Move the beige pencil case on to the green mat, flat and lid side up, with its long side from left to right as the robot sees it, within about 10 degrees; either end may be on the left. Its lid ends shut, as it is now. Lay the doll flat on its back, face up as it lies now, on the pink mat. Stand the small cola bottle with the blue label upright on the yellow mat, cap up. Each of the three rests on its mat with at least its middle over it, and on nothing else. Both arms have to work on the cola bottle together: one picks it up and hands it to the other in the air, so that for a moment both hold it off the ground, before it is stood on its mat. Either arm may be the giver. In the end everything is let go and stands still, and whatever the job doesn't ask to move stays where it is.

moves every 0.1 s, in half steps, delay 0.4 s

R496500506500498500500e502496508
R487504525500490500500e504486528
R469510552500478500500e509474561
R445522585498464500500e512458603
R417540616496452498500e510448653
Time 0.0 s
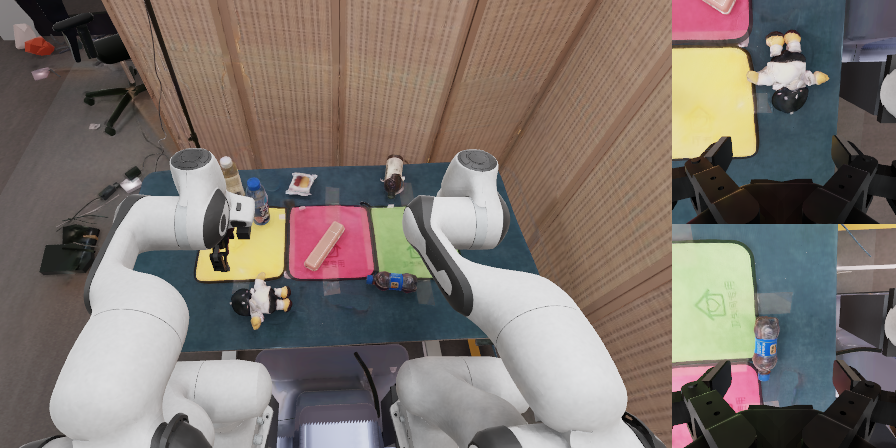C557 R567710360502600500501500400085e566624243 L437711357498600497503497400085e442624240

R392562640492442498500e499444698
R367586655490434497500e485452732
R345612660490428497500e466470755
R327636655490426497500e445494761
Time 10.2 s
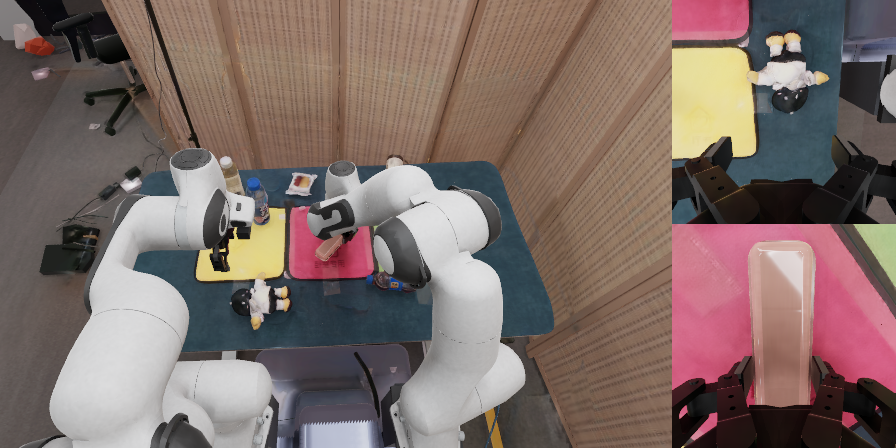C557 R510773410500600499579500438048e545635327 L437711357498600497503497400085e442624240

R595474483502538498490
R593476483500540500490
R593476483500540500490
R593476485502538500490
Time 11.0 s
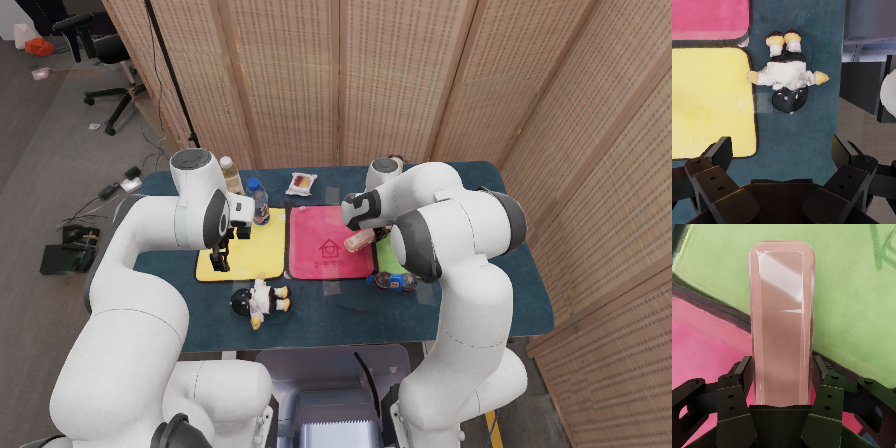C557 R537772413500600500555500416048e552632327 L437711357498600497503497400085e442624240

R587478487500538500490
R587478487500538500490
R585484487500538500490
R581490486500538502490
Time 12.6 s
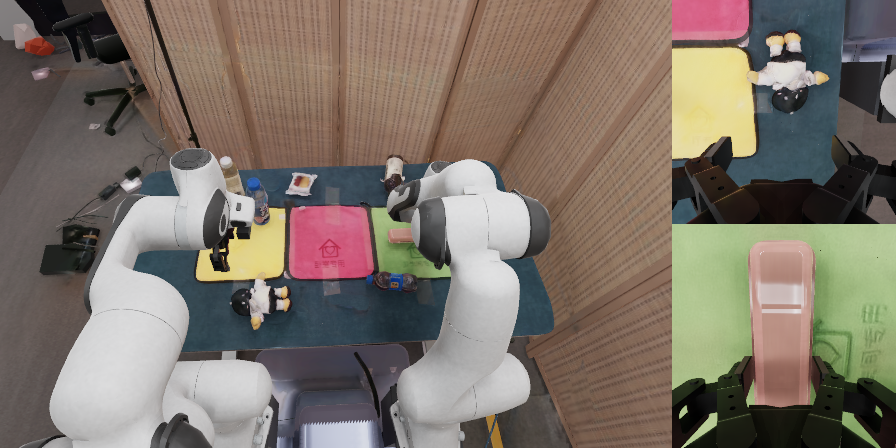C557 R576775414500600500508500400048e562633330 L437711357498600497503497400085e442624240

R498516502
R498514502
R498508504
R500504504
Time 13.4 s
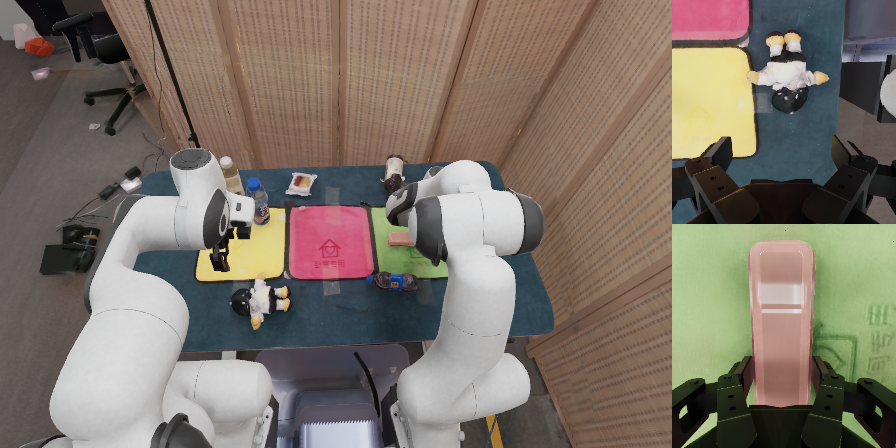C557 R576780413500600500507500400048e562636333 L437711357498600497503497400085e442624240

R498502500500502500516
hold
hold
hold
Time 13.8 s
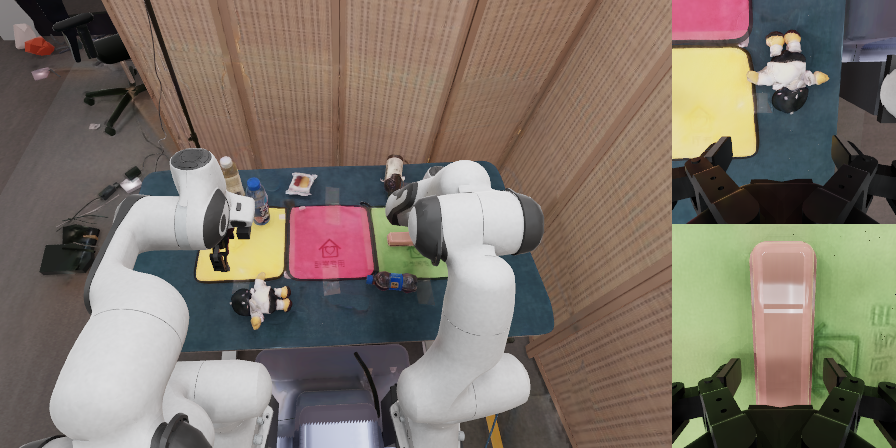C557 R576780414500600500507500400076e562636333 L437711357498600497503497400085e442624240

hold
hold
hold
hold
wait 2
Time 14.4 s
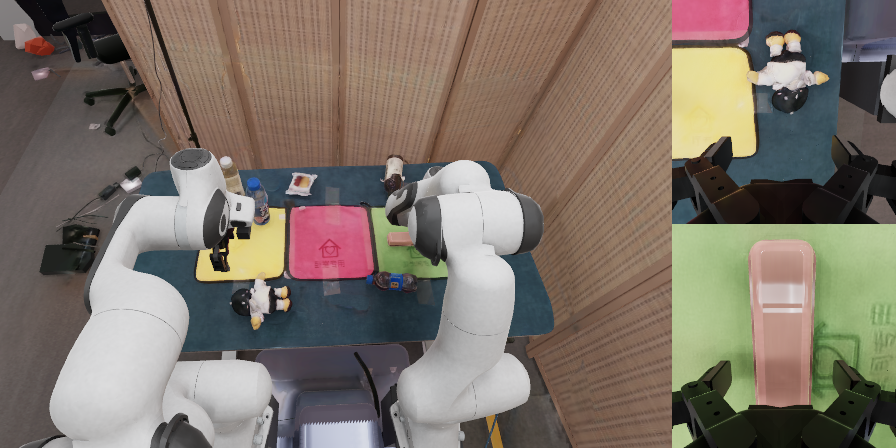C557 R576781414500600500506500400085e562636333 L437711357498600497503497400085e442624240

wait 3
R500472500 L510522499
R500444498 L520542497500496500500
R500418498 L532568496
R501396490 L544588494502494498500
R503382484 L550598493500492498500
R505378478 L552600493500492496500
R505380474 L552598493500492496500
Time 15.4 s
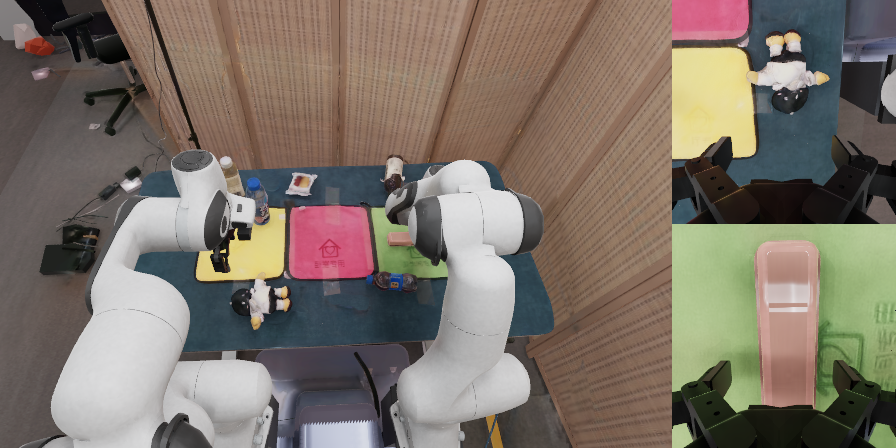C557 R576779415500600501505501400085e562635332 L438712357498600498503498400085e443624241

R506386472 L550596495500490496500
R508418470 L550596495500490498500
R508448470 L550596495500490498500
R510472472496498496500 L548598495500492498500
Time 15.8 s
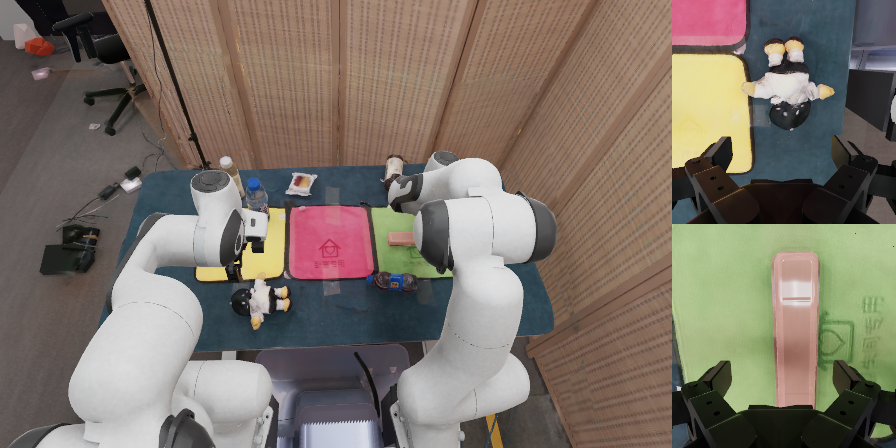C557 R575765417499600502505502400085e563630326 L444725356498600499506499400085e443623243

R510488470494498496500 L546600495500492498500
R510492470494498494500 L534574494498494498500
R507490474 L530570494498494498500
R503488482 L528562498498494496500
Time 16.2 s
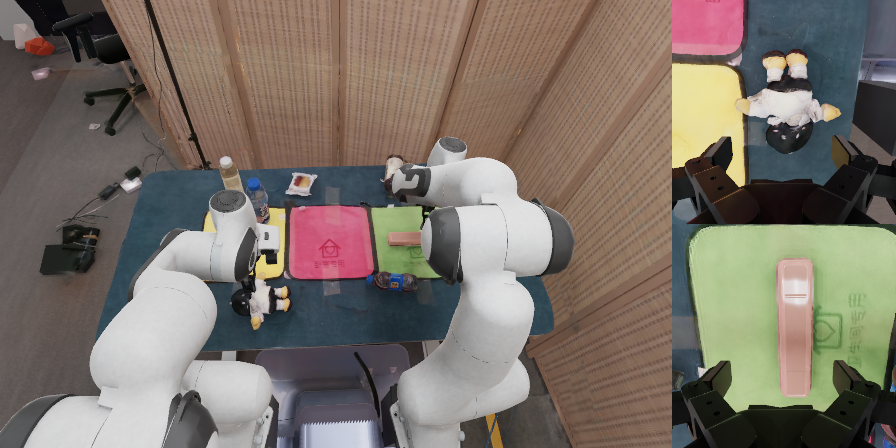C557 R575754418498600503505503400085e564626319 L450738355498600500509500400085e443620249

R499486488 L528560498500494496500
R498490494 L522548495
R500494498 L520546495
L516542495
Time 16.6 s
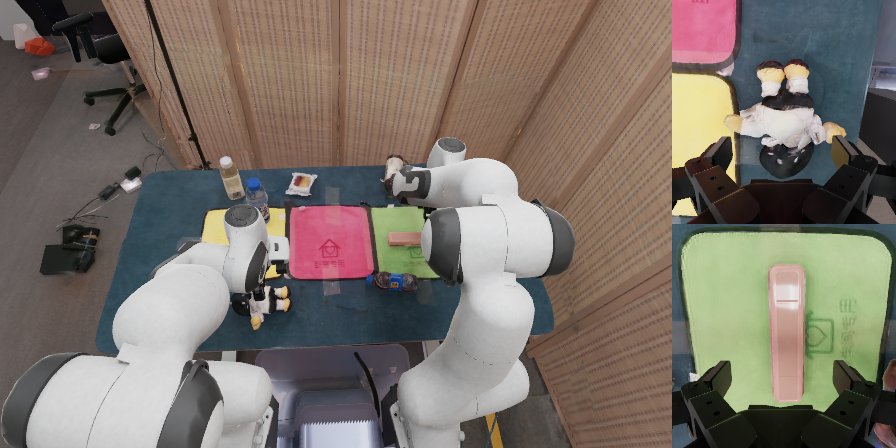C557 R576755415501600500505500400085e564625318 L454748355498600500511500401085e443618258

R502504502 L516538497
R502506504 L516536495
R500504504 L514534495
R500504504 L514534495
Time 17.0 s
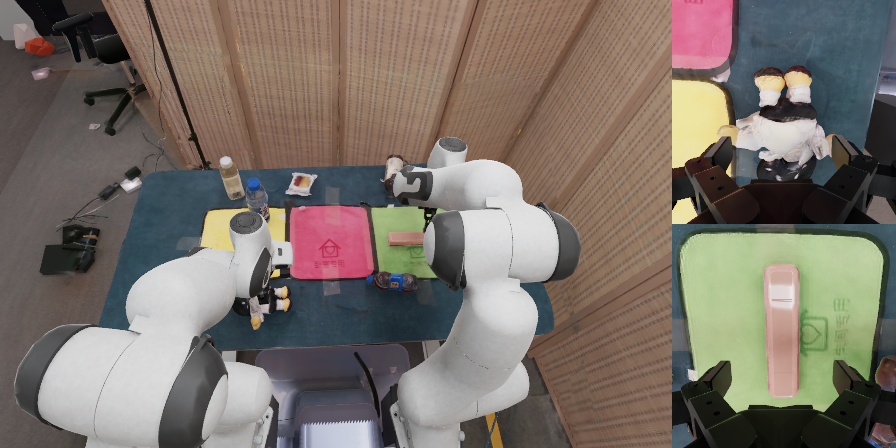C557 R576752414500600500505500400085e564624316 L455754355499600500512500401085e444616265

R500504504 L514532495
R500504504 L514532495
R500504504 L512526495
R500504504 L512520495
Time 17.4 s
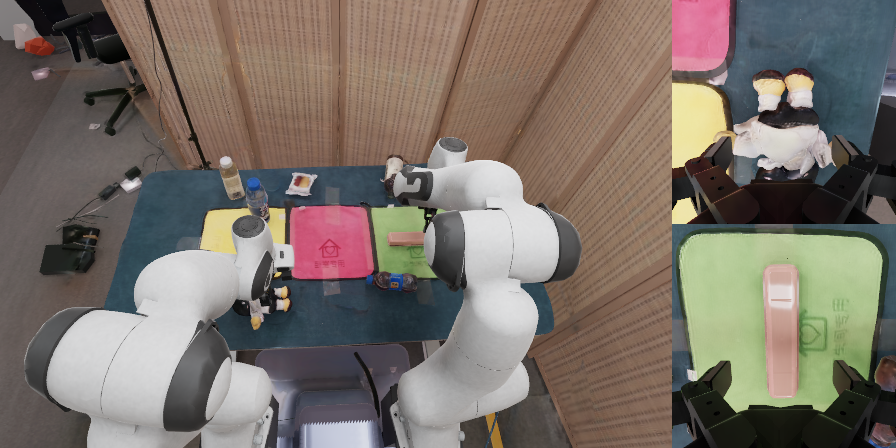C557 R576752413500600500505500400085e564624316 L456758355499600500512500401085e444616270

R500504504 L510514495
R500504504 L510510495
R500504504 L510510497
R502504504 L510510497
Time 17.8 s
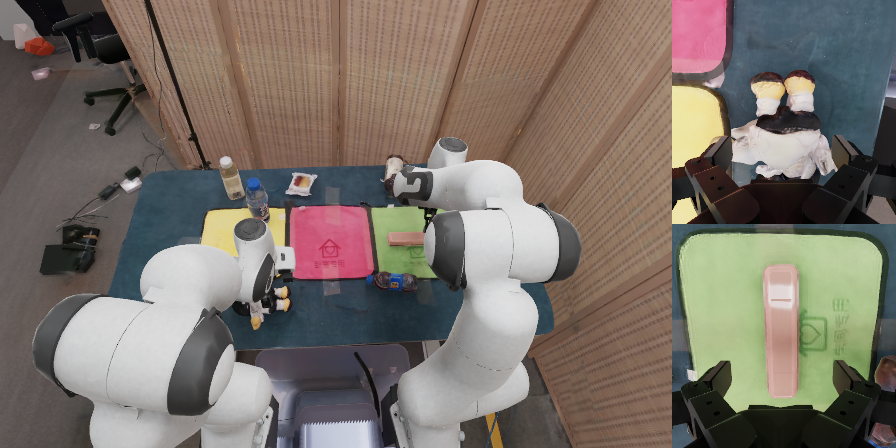C557 R576752413500600500505500400085e564624316 L457761355499600500512500401085e445616274

R502504504 L508510494
R502504504 L506508494
R502502504 L502504496
R502500506 L500502500
R502500506
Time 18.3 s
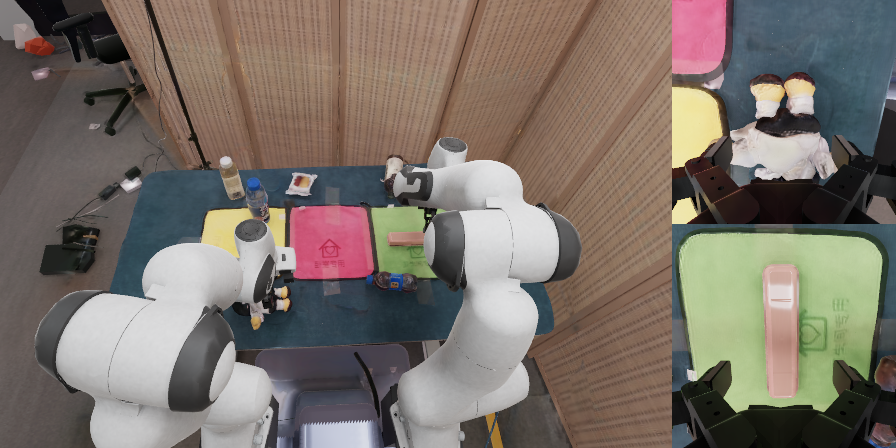C557 R576753413500600500505500400085e564624316 L457762355500600500513500401085e445616275

R500500506
R500500504
hold
hold
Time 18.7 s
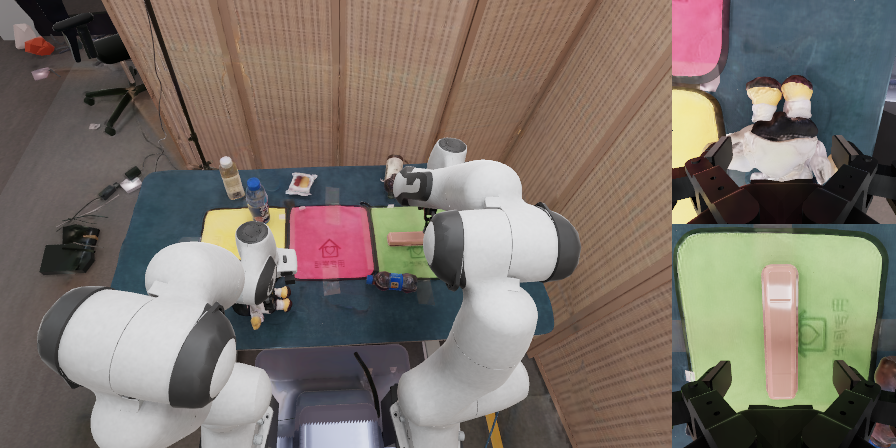C557 R576753413500600500505500400085e564624316 L458763354500600500513500401085e445616276

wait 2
L500514500500496500500
L500530498
L500548496
L498562494
L498566494
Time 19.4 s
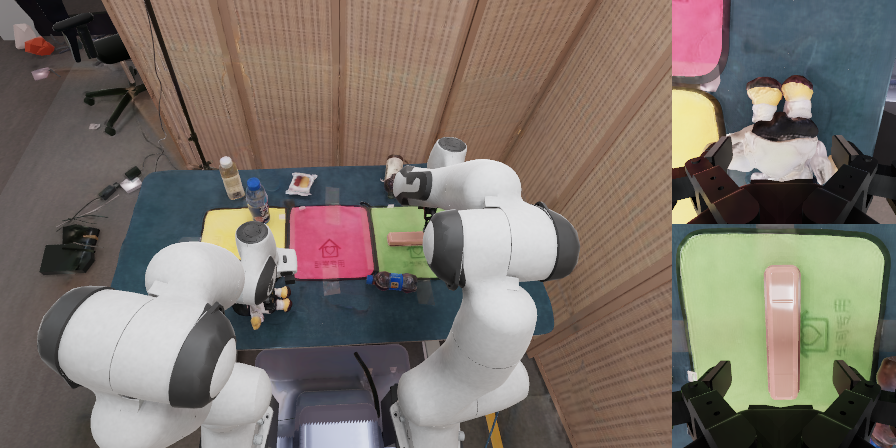C557 R576753414501600500505500400085e564625316 L458763354500600500514500401085e445616277

L498564498
L496558500
L496550504
L496540508
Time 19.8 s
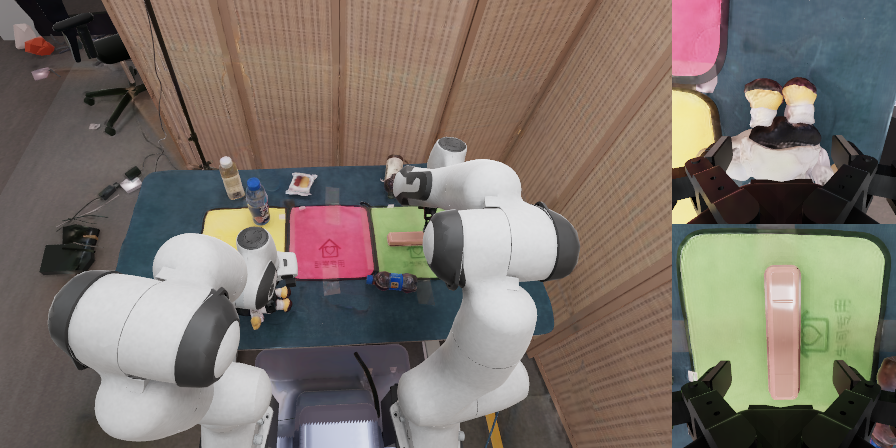C557 R576753414501600500505500400085e564625316 L458767354501600501515501401085e445616281

L497534510
L497526512
L495524512
L493518514
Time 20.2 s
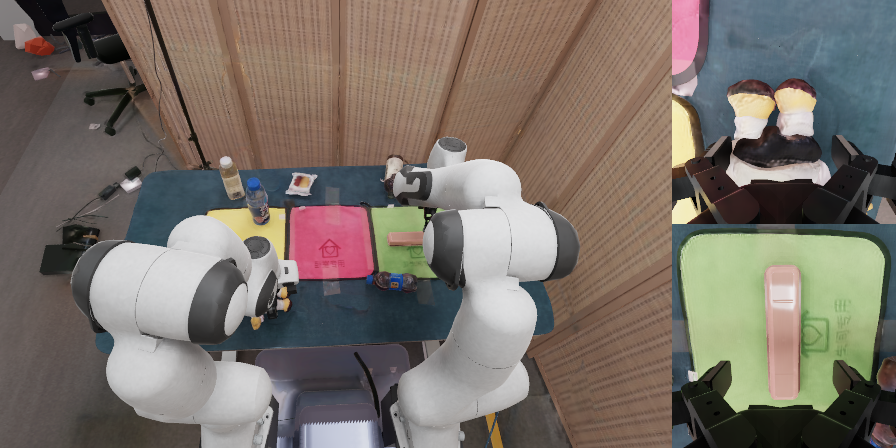C557 R576753414501600500505500400085e564625316 L458776352500600500516500401085e446618295

L491514514
L493510514
L495506512
L495504512
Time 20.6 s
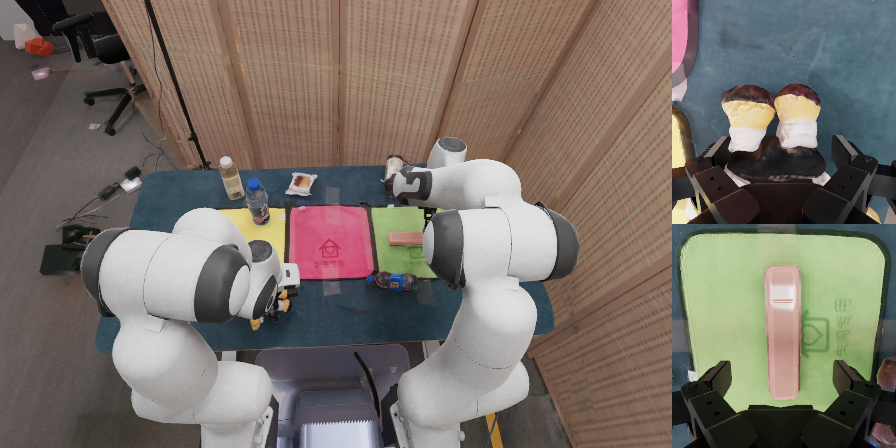C557 R576753414501600500505500400085e564625316 L459779352500600500516500401085e446619300

L497502510
L497502512500502502460
L497502510500500502460
L498504506500500500460
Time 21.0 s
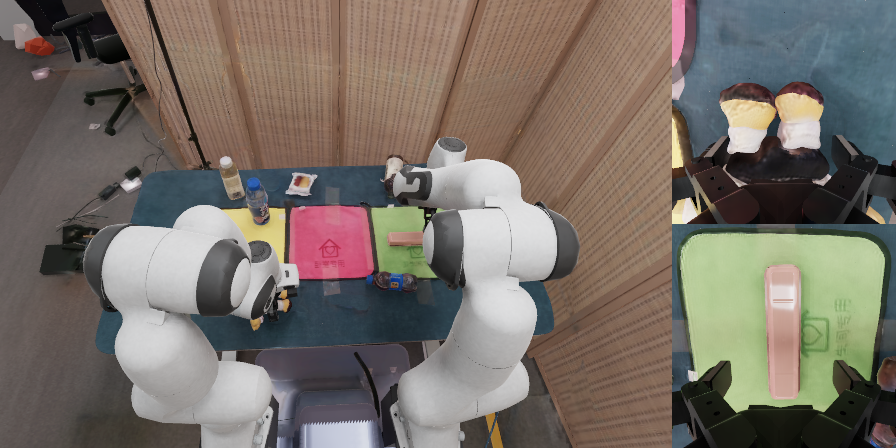C557 R576753414501600500505500400085e564625316 L458781352501600500516500401085e445620303

L500504500498500500460
L500504498498502500460
L500502500498502500460
L500498500500502500460
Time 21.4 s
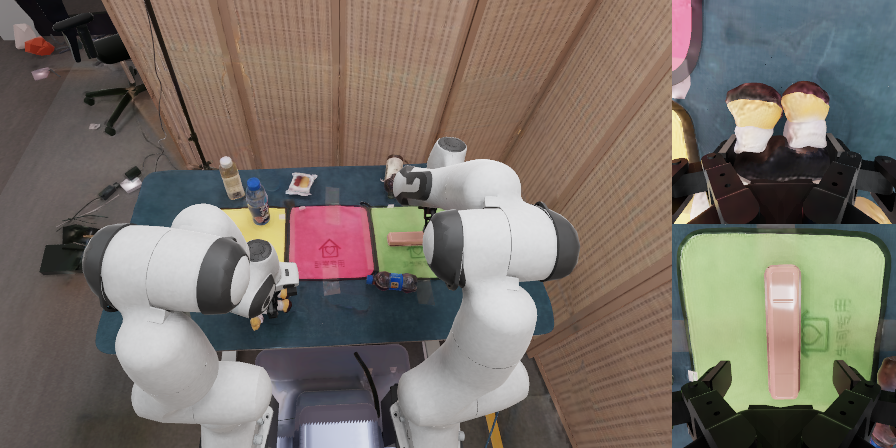C557 R576753414501600500505500400085e564625316 L458781354500600500516500401063e445620303

L500498500500502500460
hold
hold
hold
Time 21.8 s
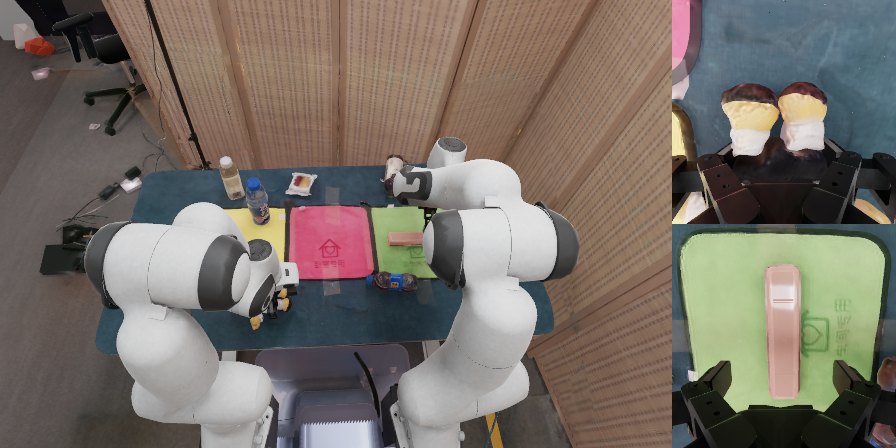C557 R576753414501600500505500400085e564625316 L458782354500600500516500401055e445621305

hold
L500478498
L500458498
L498438498
L494420500
L490430501
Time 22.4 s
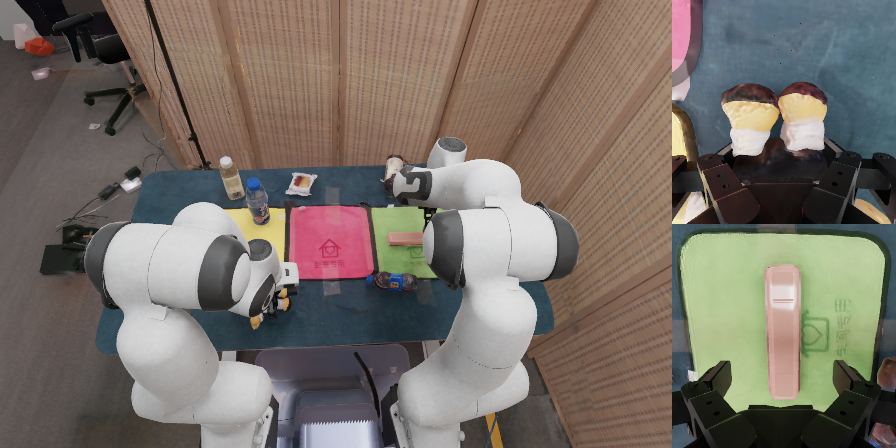C557 R576753414501600500505500400085e564625316 L458782354500600500516500401055e445621305

L488446499506498502490
L488466493
L491482487
L491490483
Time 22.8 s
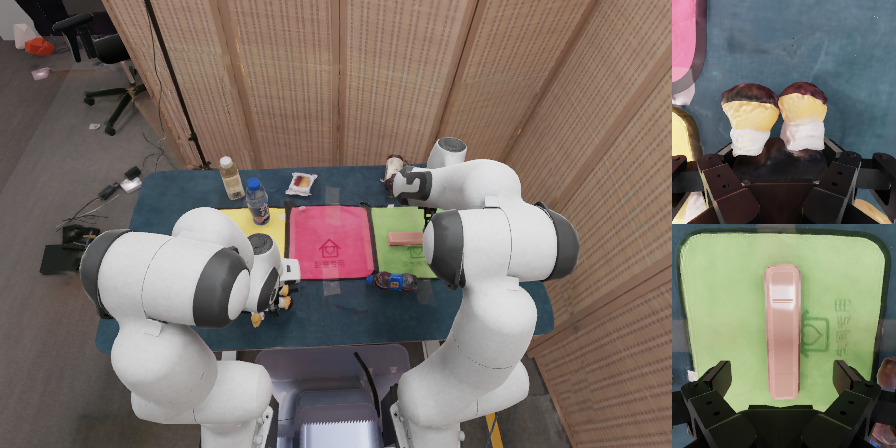C557 R576753414501600500505500400085e564625316 L459777354501600497515497401055e446619298

L491492485
L493490488
L494488494
L496490498
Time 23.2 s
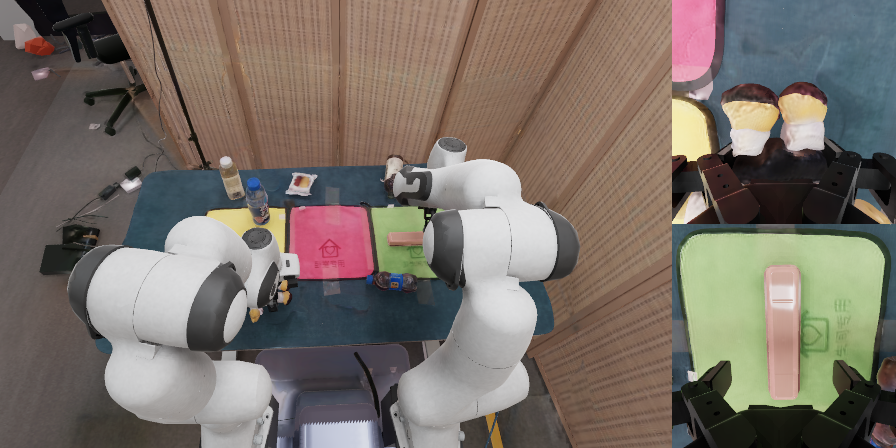C557 R576753414501600500505500400085e564625316 L459772355500600499515499401055e446617291

L496494500
L498498502
hold
L500504502
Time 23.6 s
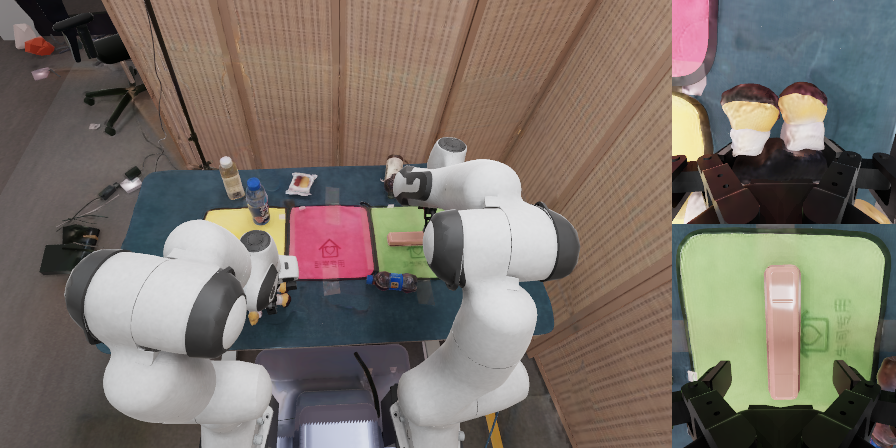C557 R576753414501600500505500400085e564625316 L458772354500600499516499401055e446617289

L500504502
L502504502
L502504502
L502504502
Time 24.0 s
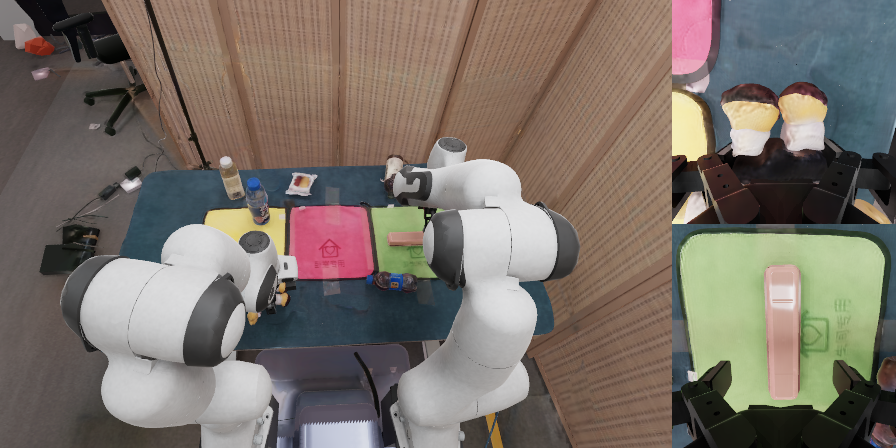C557 R576753414501600500505500400085e564625316 L458771353500600500516500401055e446616287

L502504502
L502504502
L502504502
L502504502
L502504502
L502504502
L502504504
L502502504
L502500504
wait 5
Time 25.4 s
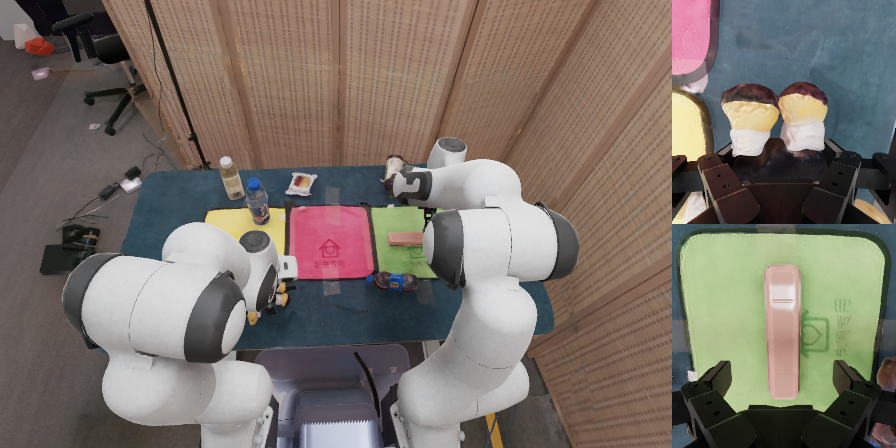C557 R576753414501600500505500400085e564625316 L458771354500600500516500401055e446617288

L515498517
L530498534
L547498553
L556500565
L562502572
L562504574
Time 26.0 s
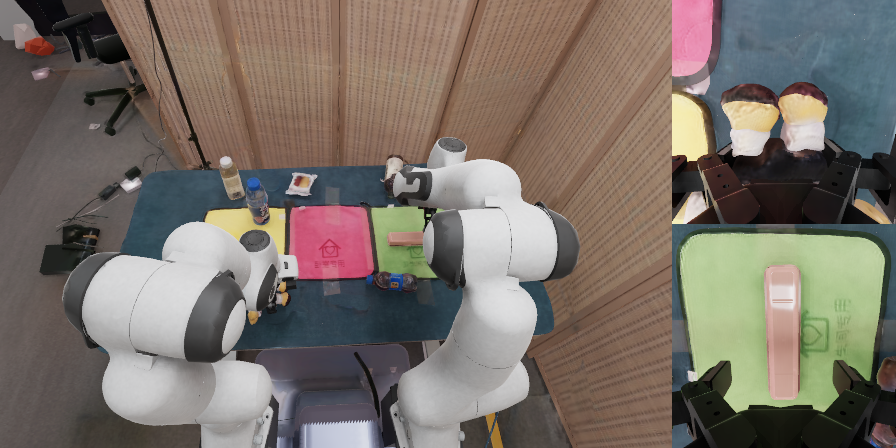C557 R576753414501600500505500400085e564625316 L459771355500600500515500401055e446617289

L562504574
L562504572
L562504572
L564502570
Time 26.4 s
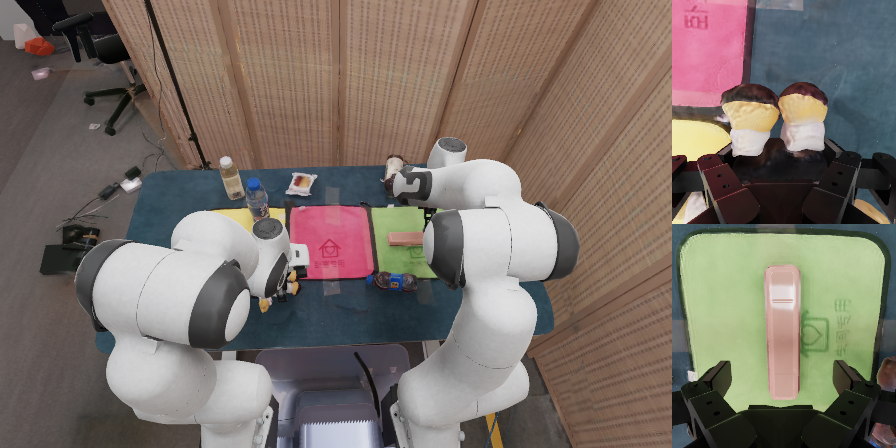C557 R576753414501600500505500400085e564625316 L467770364501600501514501401055e447618294

L566502570
L566502570
L566502572
L564500574
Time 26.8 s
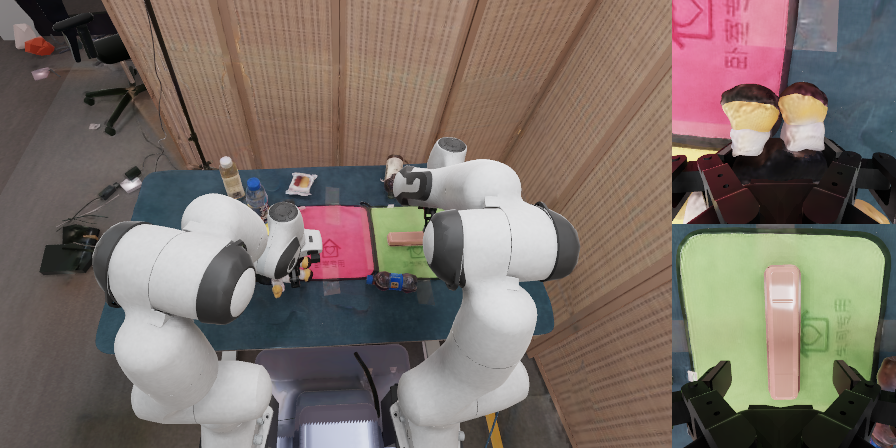C557 R576753414501600500505500400085e564625316 L475769374502600500515500401055e448620303

L562500574500498506490
L560500575500496506490
L558502577502496506490
L558502577502498506490
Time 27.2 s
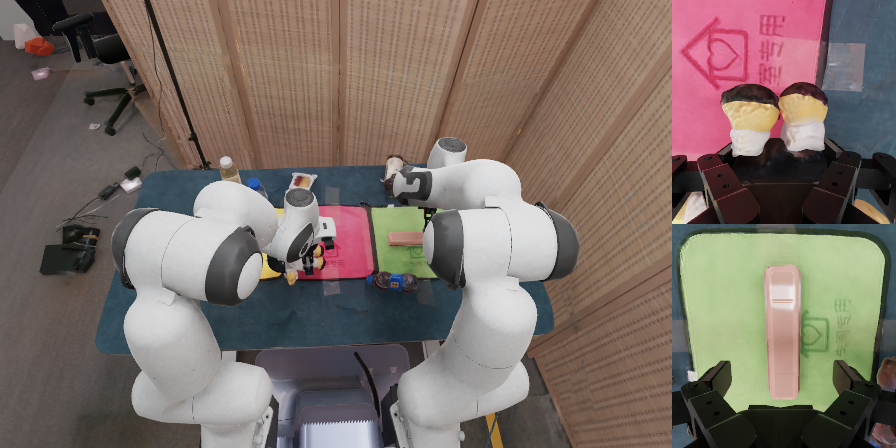C557 R576753414501600500505500400085e564625316 L484769383502600500515499401055e449623310

L556502577502498506490
L558502579502498508490
L558506581504498508490
L556510579504496508490
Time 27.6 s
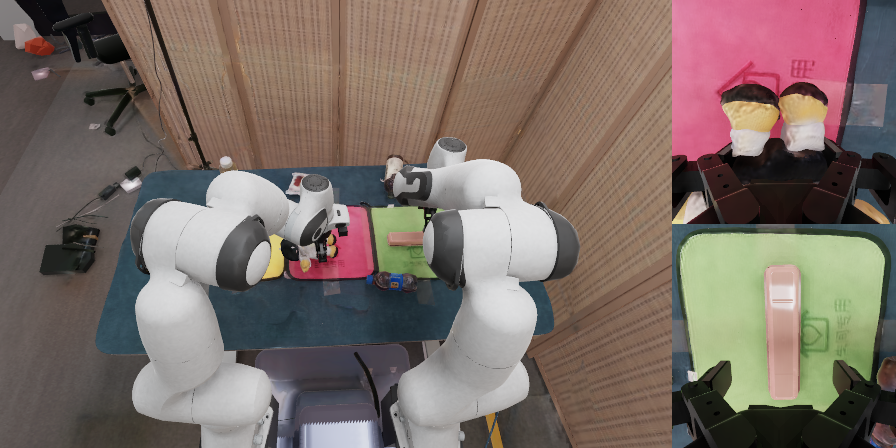C557 R576753414501600500505500400085e564625316 L495768395503600499515498401055e451628318

L539512560504496508490
L529524548504496508490
L520532539504498508490
L516534535506498508490
